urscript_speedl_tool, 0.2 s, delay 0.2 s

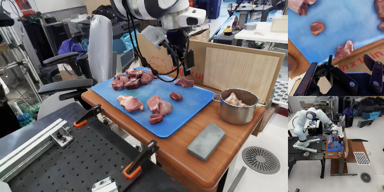R 109 279 593, 12 99 12, -33 -8 94, 80. Camera 358, -6 54 84, 99 11 0

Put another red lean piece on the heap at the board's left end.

speedl(in_tool([0.002, -0.001, 0.044, 0.00, 0.00, 0.00]), a=5)
rq_move(20)
